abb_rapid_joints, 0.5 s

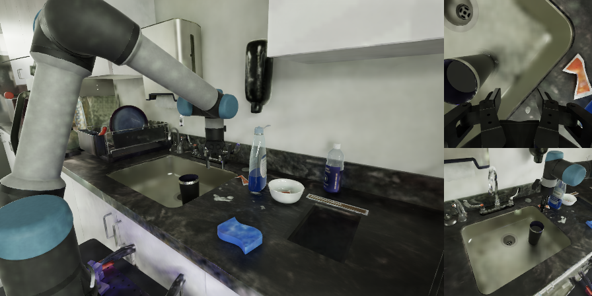R joints -185 -69 97 -116 -92 -42, 594 71 73, -5 -4 -100, 59 -80 0, 48. Camera -52 -486 382, 75 60 -27, 62 -78 -2
MoveAbsJ [-185.1,-69.3,97.5,-115.7,-92.4,-41.5], vmax, fine, tool0;
g_MoveTo 47.8;

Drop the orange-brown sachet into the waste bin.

MoveAbsJ [-188.5,-58.7,80.1,-108.0,-99.5,-71.1], vmax, fine, tool0;
g_MoveTo 47.9;
